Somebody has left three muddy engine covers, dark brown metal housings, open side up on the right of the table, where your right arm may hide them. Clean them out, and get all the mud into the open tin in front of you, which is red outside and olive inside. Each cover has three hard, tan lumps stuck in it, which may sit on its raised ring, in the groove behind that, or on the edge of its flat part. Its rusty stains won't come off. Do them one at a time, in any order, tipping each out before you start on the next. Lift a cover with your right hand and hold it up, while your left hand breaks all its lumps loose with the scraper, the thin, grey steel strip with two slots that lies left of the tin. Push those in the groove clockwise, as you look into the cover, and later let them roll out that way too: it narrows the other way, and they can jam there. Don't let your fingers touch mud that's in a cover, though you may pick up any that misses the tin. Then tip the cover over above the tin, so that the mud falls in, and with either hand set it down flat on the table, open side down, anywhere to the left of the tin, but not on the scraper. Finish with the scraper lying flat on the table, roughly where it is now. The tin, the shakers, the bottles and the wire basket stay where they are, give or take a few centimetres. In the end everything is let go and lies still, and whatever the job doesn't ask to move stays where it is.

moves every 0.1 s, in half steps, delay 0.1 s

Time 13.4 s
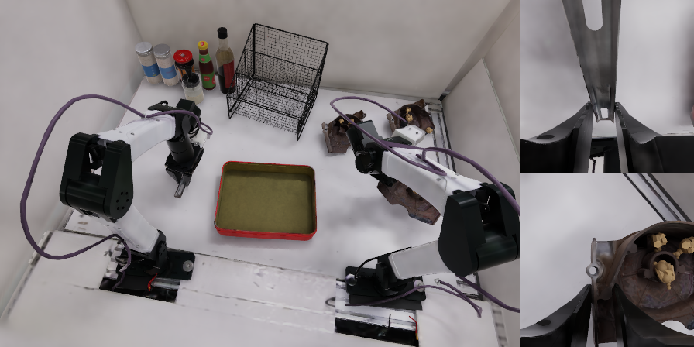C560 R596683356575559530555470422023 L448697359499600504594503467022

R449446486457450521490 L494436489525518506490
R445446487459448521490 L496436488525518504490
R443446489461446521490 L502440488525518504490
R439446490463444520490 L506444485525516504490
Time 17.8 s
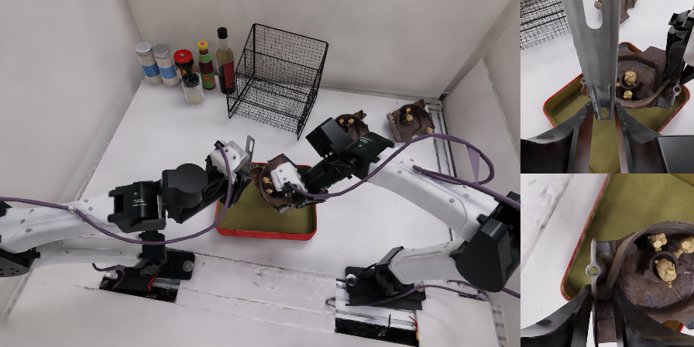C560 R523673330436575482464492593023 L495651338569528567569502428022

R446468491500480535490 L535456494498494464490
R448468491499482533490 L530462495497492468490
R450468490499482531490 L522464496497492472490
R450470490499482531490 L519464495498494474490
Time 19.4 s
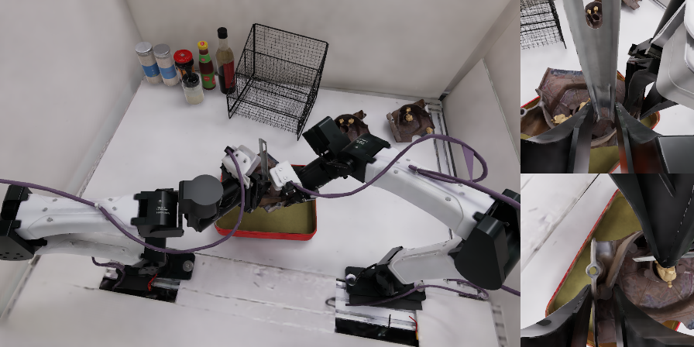C560 R515670329427564476457484589023 L506650335571519568570488430022

L498482500501500494490
L500488500
L500494500
L502496500
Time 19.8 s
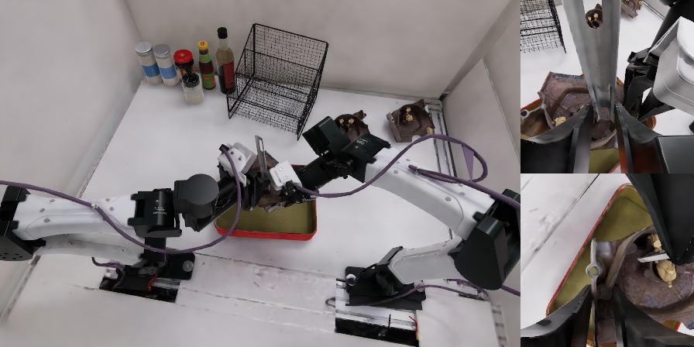C560 R515670329427564476457484589023 L505648335571516568570486430022

L502496500
hold
hold
hold
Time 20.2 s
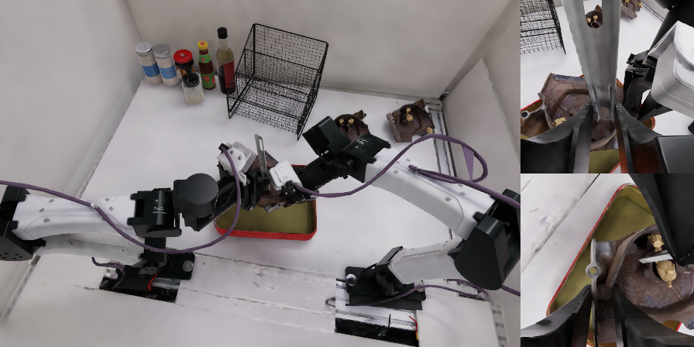C560 R515670329427564476458485589023 L505647335571516568570485430022

L500504500
L500504500
L500504500
L502504500
L500514500
L500524500
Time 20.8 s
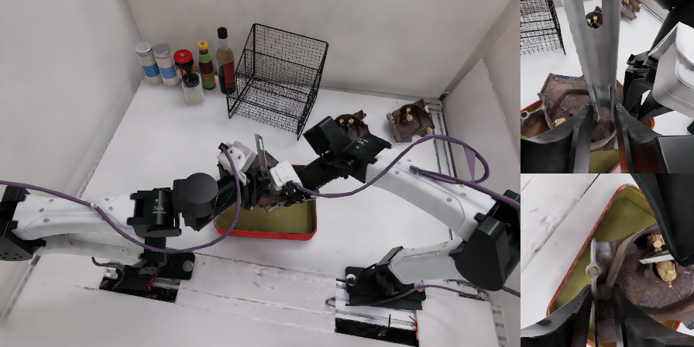C560 R515669329426563476458484589023 L505647335571516568570485430022

L500540502498504502490
L500552502
L499562504
L498546502
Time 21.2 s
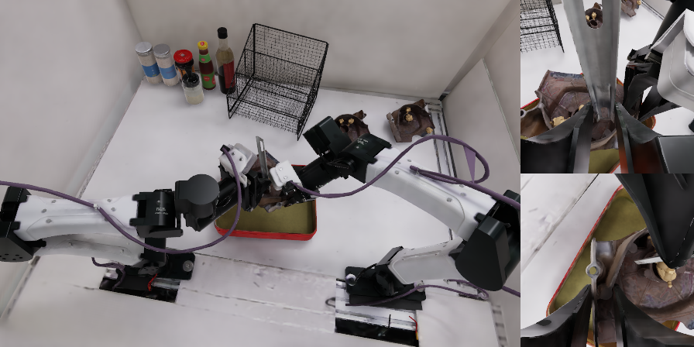C560 R515669329427564477458484589023 L506650335572517567569485429022

L496534501
L492526499500502498490
L488532500
L486532500
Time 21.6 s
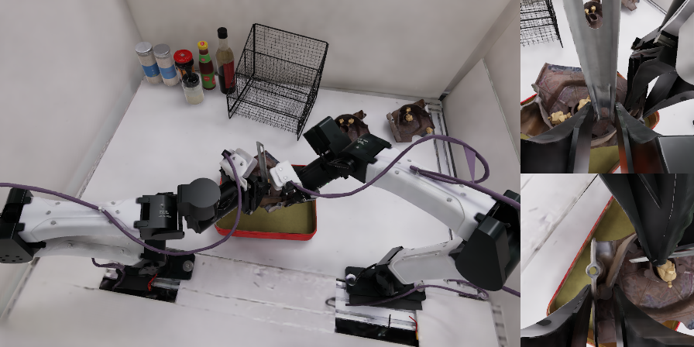C560 R515669329427564477458484589023 L505654335573517567569485429022

L484526501
L482522499
L482520499
L486520498
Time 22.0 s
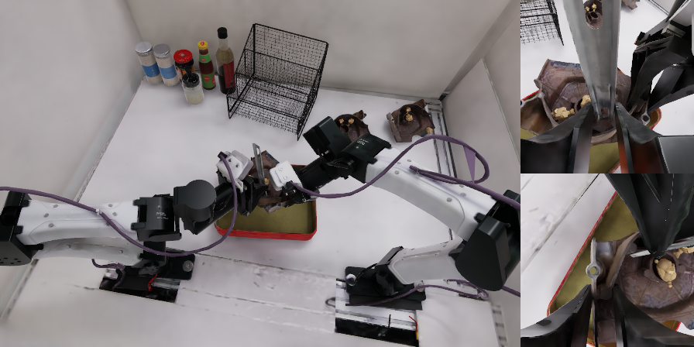C560 R515669329427564476458484589023 L504655335573516566568484429022

L490526500
L492530499497502507490
L494532499497502507490
L494532499497502507490
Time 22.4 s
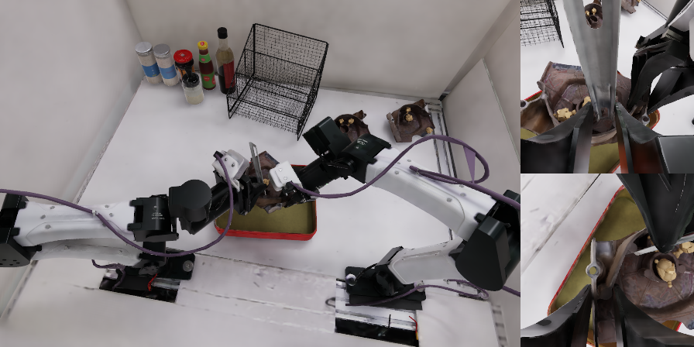C560 R515669328427564476457484589023 L503654335573515566568483429022

L494528499499502506490
L496518499
L498508498
hold
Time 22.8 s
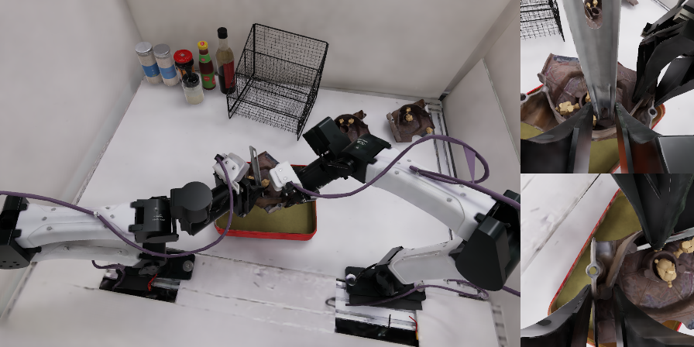C560 R515670328427564476457485589023 L502657335573517566568485428022

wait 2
L500500498505500507490
L500498498512500512490
L499498496524504522490
L500496498536504531490
L493494507535506527490
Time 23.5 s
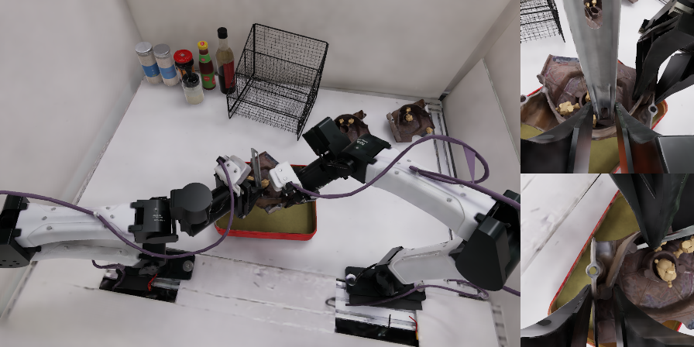C560 R515670328427564476457485589023 L502658334574518565567491426022

L489492516530508521490
L483492521523508514490
L482496523516510511490
R505504493 L482500523512510508490
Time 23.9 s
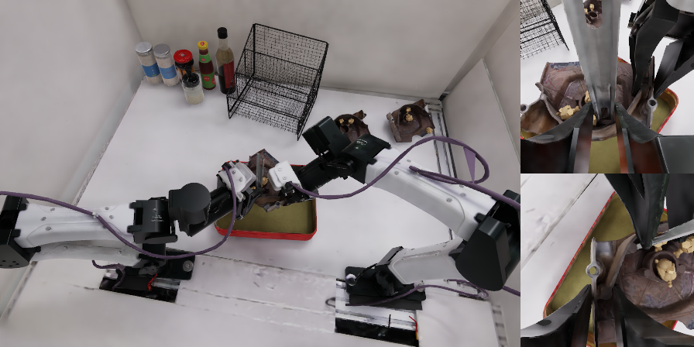C560 R514669329426563478457482589023 L502657334577516561561505421022

R508506488493498495490 L484502523510508509490
R507504491493498497490 L490504512507508507490
R501502496 L502502498505510505490
R496498501 L505502493503508504490
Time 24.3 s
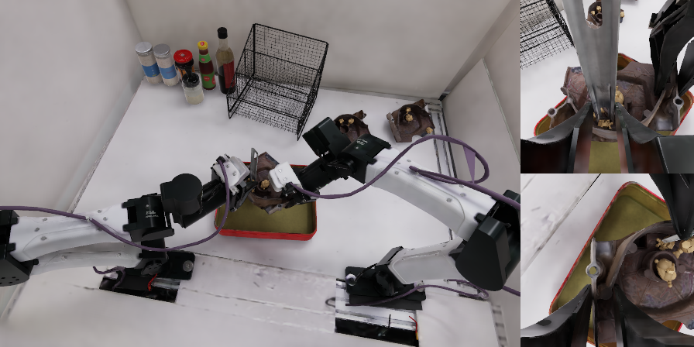C560 R516670328428565476457486589023 L499657338578516561560509421022

R495496505 L504502497
R495496505
R494496503
R494496501
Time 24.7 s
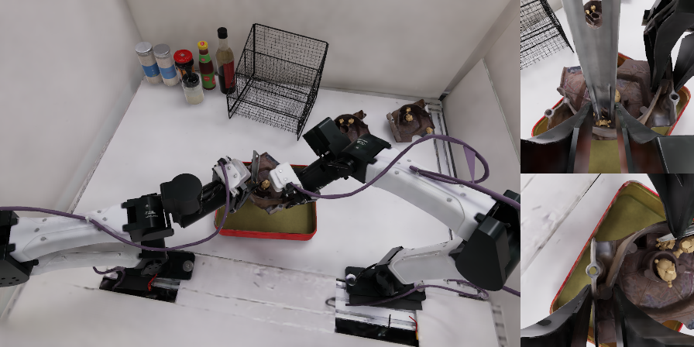C560 R516670328428565476457485589023 L499658338579517559558510419022

R494496501
R494496501
R494498501
R494498503
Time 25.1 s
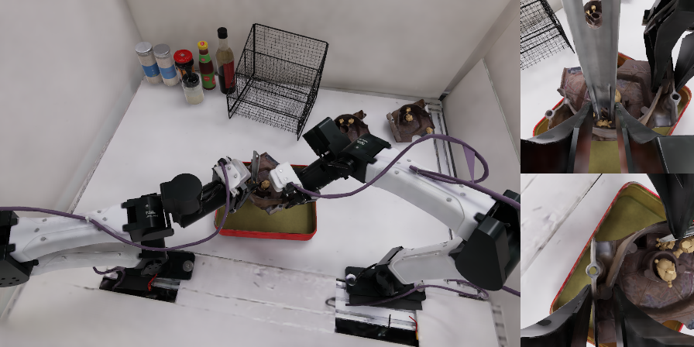C560 R516670328428564475457486589023 L499658338579517559558511419022

R496498503
R496498503
hold
hold
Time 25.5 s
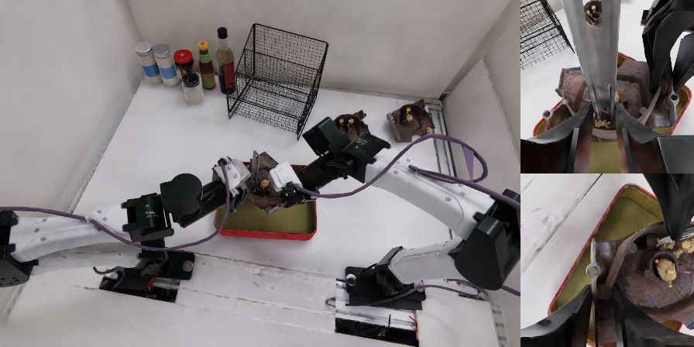C560 R515670328427564475457485589023 L499658338579517559558511419022

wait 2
L500498502497508496490
L500498502493516495490
L501500504487530492490
L504498497482544489490
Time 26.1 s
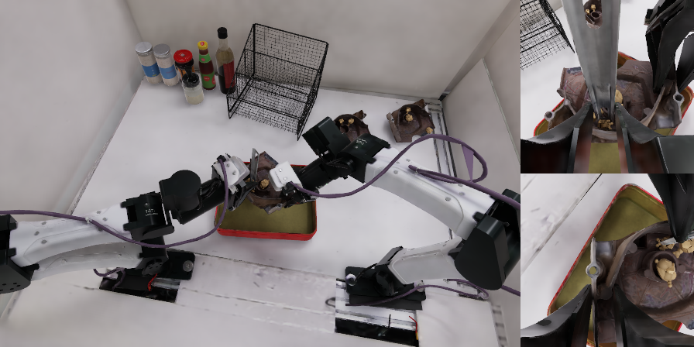C560 R515670328427564475457485589023 L498658340580517557556509418022

L506502489486552490490
R503500495 L511502482491556495490
R505500491 L514500475509552503490
R505500491 L516496475526548508490
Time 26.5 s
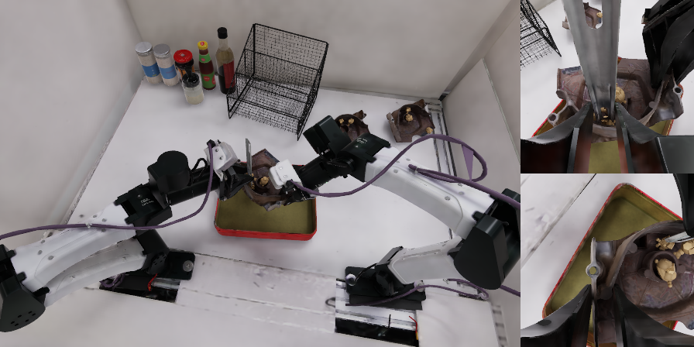C560 R515670330426563477458483589023 L496658342589516542543501409022

R503500493 L515490483527538506490
R499498496 L510486496523526504490
R498496498 L505484507516518501490
R498496498 L504480512514512500490
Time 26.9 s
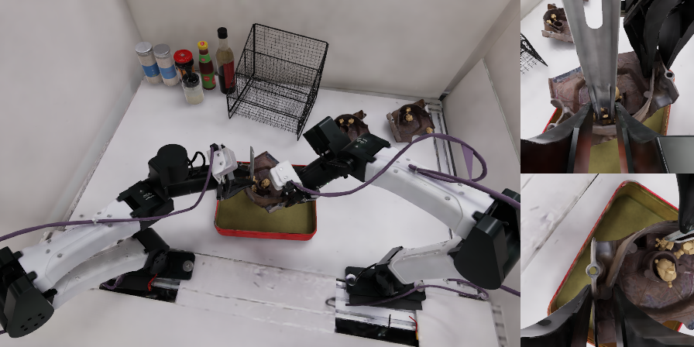C560 R516670329427564476458486589023 L498659340595517528526509404022

R498496498 L502478514512508498490
R496494499 L501478516510506498490
R496494499 L501478516508502499490
R496494499 L500476514508500499490
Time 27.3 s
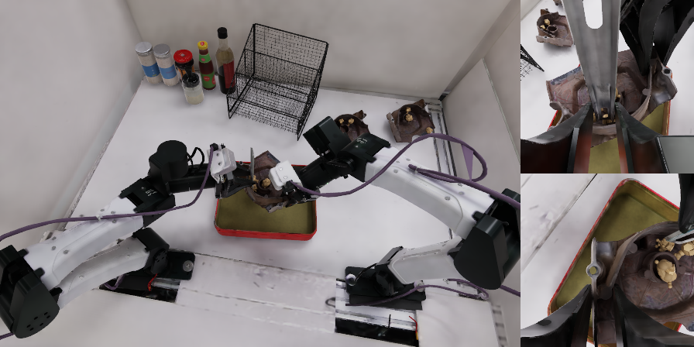C560 R516670329427565476458486590023 L498660341596516522520510403022

R496494499 L500476514508496499490
R496494499 L500476514508496499490
R496494499 L500478514508496499490
R498496498 L500478514508496499490
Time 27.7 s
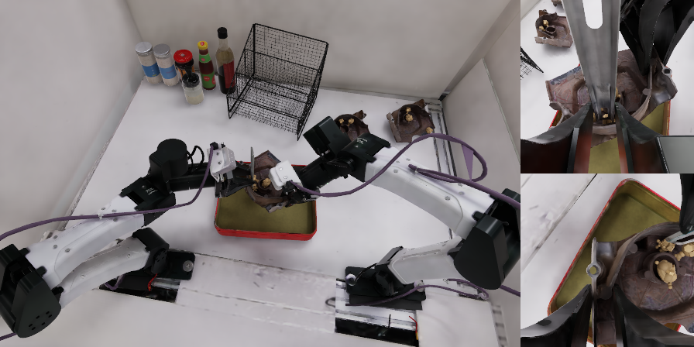C560 R516670329427565476458485590023 L498659341596516521520511403022

L500482510506496499490
R503500506 L500492502
R506502511504504497490 L499496496
R506502511504504497490 L501498494
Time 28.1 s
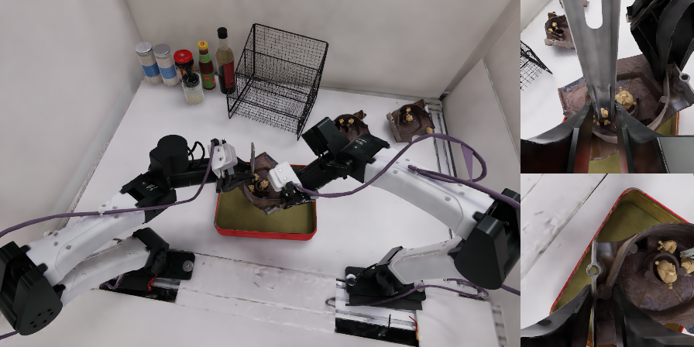C560 R514669327427563474456486589023 L498658344596516524522514403022

R506502509504504497490 L501498494
R506502509 L501500494
R503502508 L499502496
R503504508 L499502496
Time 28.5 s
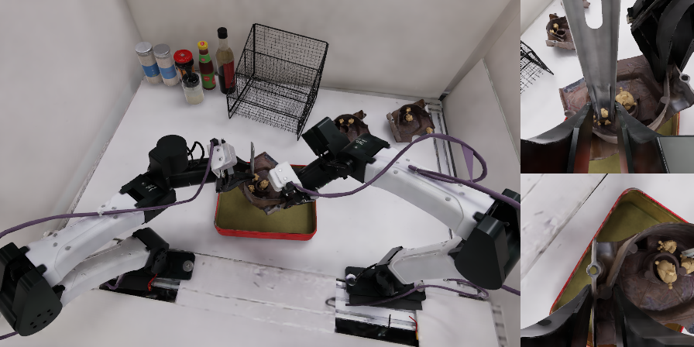C560 R515669327427563474456485589023 L498657344596516524522514404022

R503504508 L499504496
R503504506 L501504496
R503502506 L501504496
R503502504
hold
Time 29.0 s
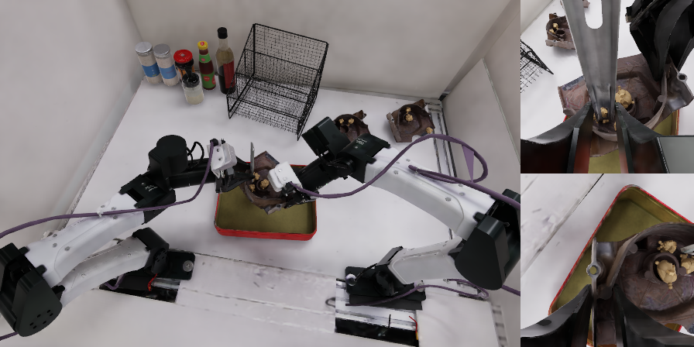C560 R515670328427564475456485589023 L498657343596516524522514404022

hold
hold
hold
L498490502493502497490
L499478504487506492490
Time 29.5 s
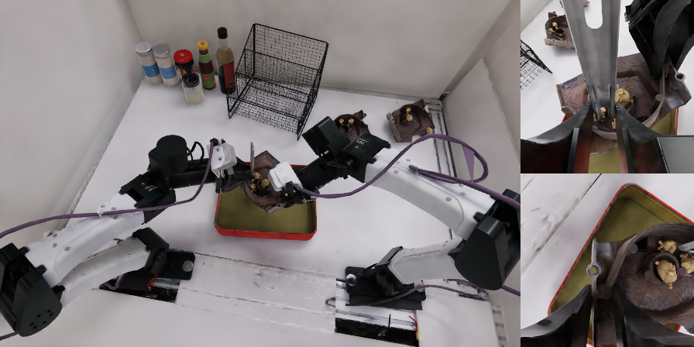C560 R515670328427564476457485589023 L498658343596516524522513403022

L502458500480506489490
L509444494476508488490
L527456469472508489490
L537476455470506491490
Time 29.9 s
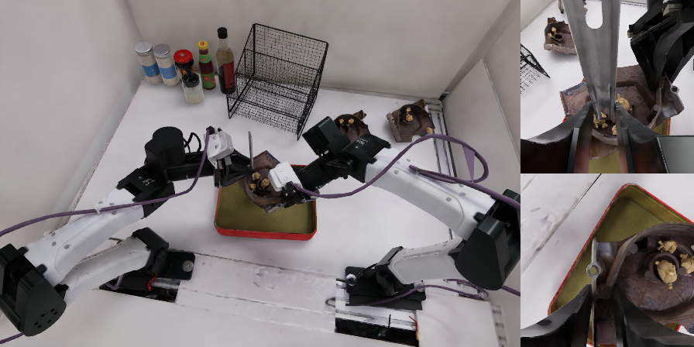C560 R515670328427564476457485589023 L498651344597513523522505403022

L533502458473504496490
L529518469475500498490
L520524485480492499490
L520526488484492499490
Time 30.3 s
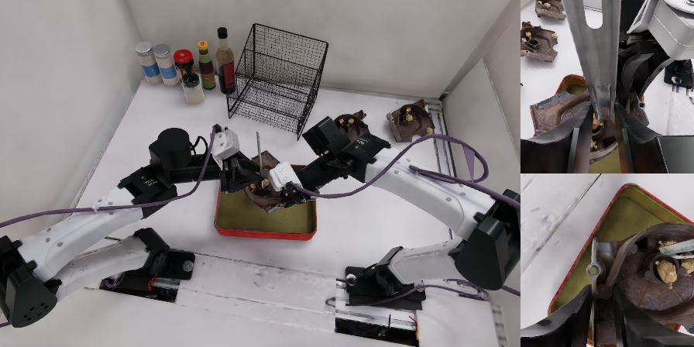C560 R515670328427564476457485589023 L503648337598512516517493402022

L516528489488494500490
L508534501492492499490
L504536510496492501490
L504536510
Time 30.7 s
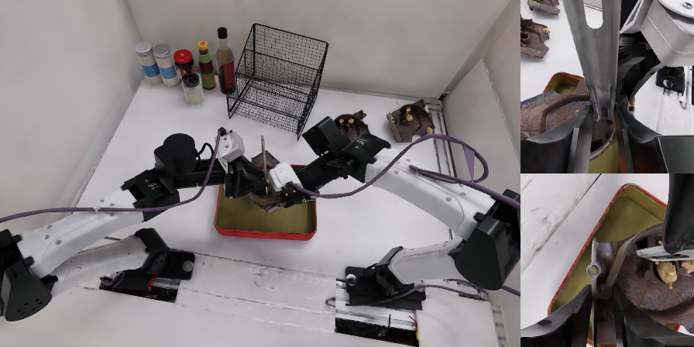C560 R515670328427564476457485589023 L505650335598513516518487403022

L504534510
L503532508
L503530508
L501528508
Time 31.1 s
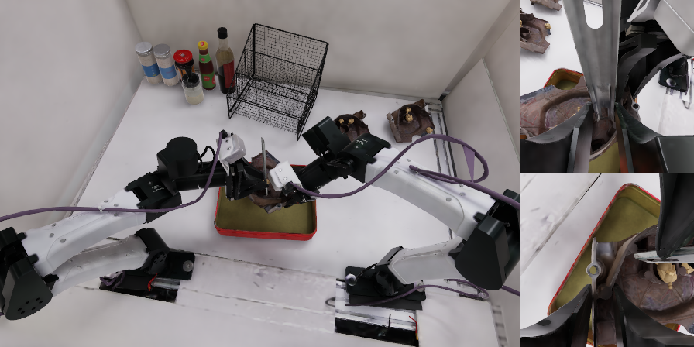C560 R515670328427564476457485589023 L505653335598513518519486403022

L501522508
L501518506
L501516504
L500518502
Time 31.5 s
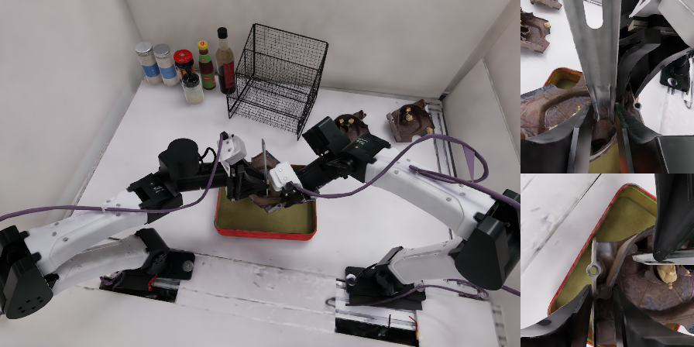C560 R515670328427564476457485589023 L506654335598513518519486403022

L499518504
L500516502
L501508504
hold
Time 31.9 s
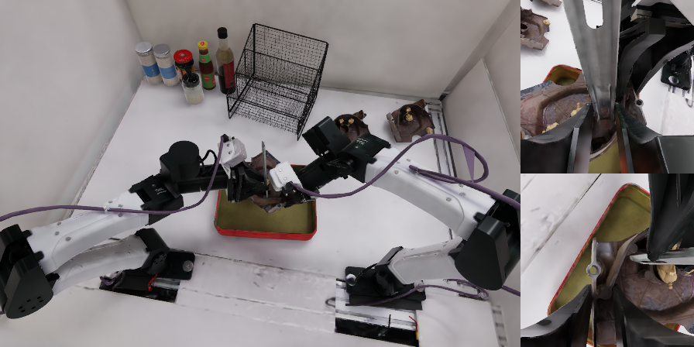C560 R515670328427564476457485589023 L506656335598513517519486403022

hold
hold
hold
hold
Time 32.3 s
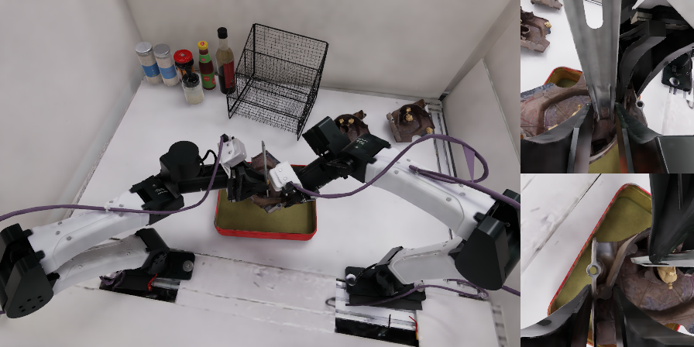C560 R515670328427564476457485589023 L506656336598512518520486403022

L498502500507500503490
L498500502515500504490
L497498507526498508490
L496496513534496510490
L494494515530498509490
L493492519521498507490
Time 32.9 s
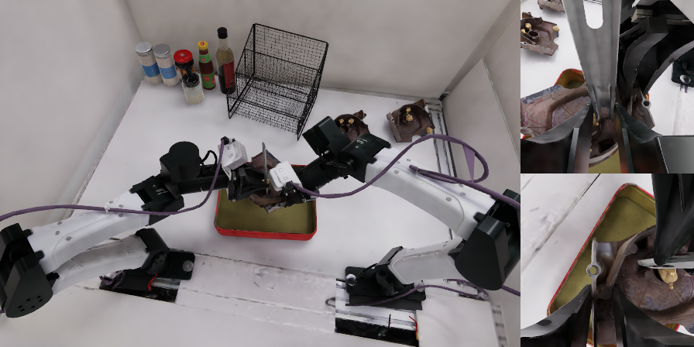C560 R515669329427564476457484589023 L506656337597513520520496402022

R499502496 L492492524513496506490
R501502494 L492490526509498505490
R503504493 L492490524507496505490
R503504491 L492486528507496503490
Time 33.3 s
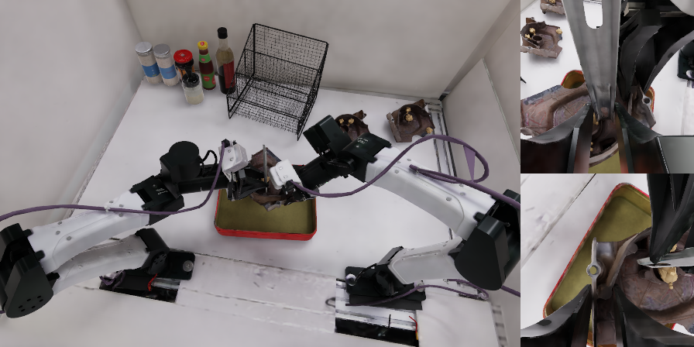C560 R515669330426564478458483589023 L505656337597513519519501402022

R503504491 L491484532509494503490
R502504489 L491484532509494503490
R502502489 L491484530509492503490
R502502489 L493484530511490502490
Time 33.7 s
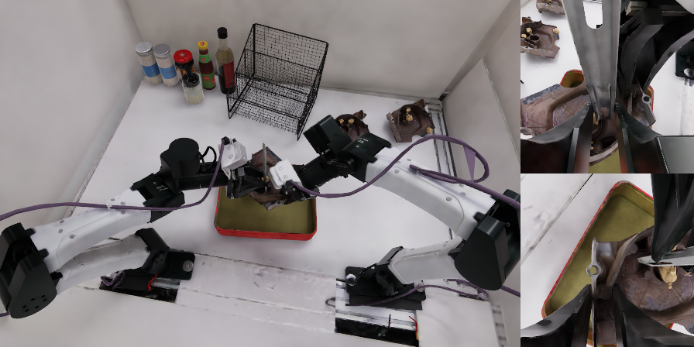C560 R515669330426564478458482589023 L505656338598513516517500401022

R502502489 L493482530511490502490
R502502489 L493484530511490502490
R502502489 L493484530511490502490
R500502490 L492484528509490503490
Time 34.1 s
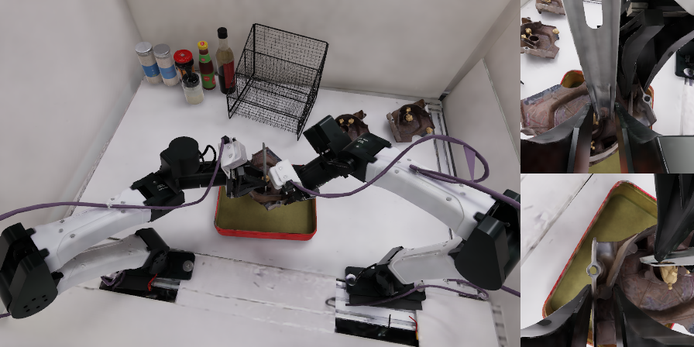C560 R515670330427564477458484589023 L505656340598513518518501402022

R496498499 L499490508
R494496511505502503490 L504496489
R494498515507502503490 L505502483496506499490
R494498515507502503490 L503504483494506499490
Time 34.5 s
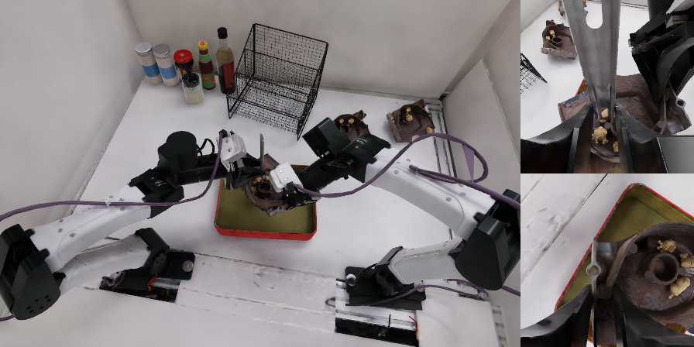C560 R516670327428564473456488589023 L504654344596513525524507403021

R494498515507502503490 L504502485496506499490
R496498515507502503490 L504502487496506499490
R498500512 L504500487
R499500508 L502500489
